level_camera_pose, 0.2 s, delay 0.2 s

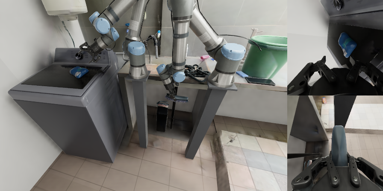R 250 665 790, 44 88 -16, -31 -2 -95, 48. L -471 304 873, -86 50 -8, 49 86 14, 87. Camera 540, -3 62 79, 100 4 0
R563666447544588484469498405048 L382576468414550492549586514087

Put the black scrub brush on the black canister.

R553704458543590491477501403009
